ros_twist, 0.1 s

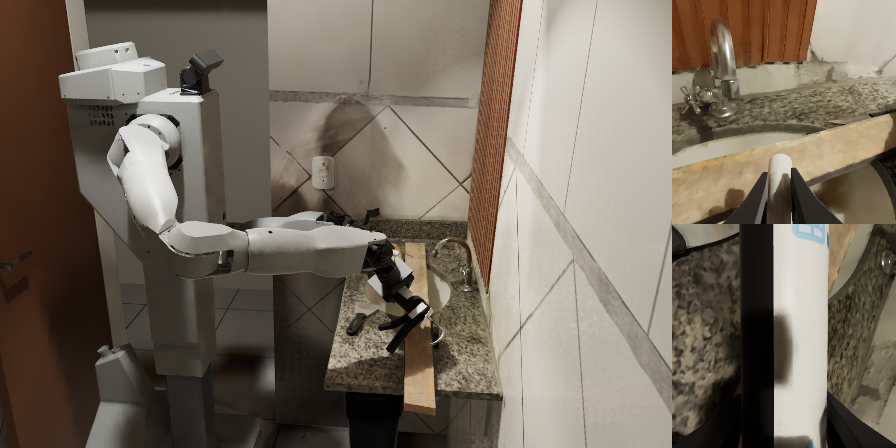R 692 -230 133, 26 56 -78, 72 42 55, 49. L 655 97 124, 89 -39 -21, -38 -92 11, 14. Camera 717 -1759 881, -12 93 -34, 99 12 0

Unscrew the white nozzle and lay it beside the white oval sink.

right_twist: {linear: {x: -0.015, y: -0.015, z: -0.018}, angular: {x: -0.05, y: 0.22, z: -0.25}}
right_gripper: {position: 0.007}
left_twist: {linear: {x: 0.092, y: 0.104, z: -0.005}, angular: {x: 0.09, y: 0.22, z: 0.25}}
left_gripper: {position: 0.000}
